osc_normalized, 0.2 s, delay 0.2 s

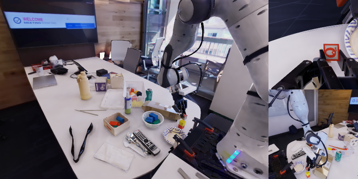R 322 -190 108, -51 4 -86, 9 100 -1, 27. Camera 33 536 657, 65 -61 -46, -67 -74 2

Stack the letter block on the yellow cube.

[0.001, 0.004, -0.067, 0.002, -0.002, 0.003, 1.00]
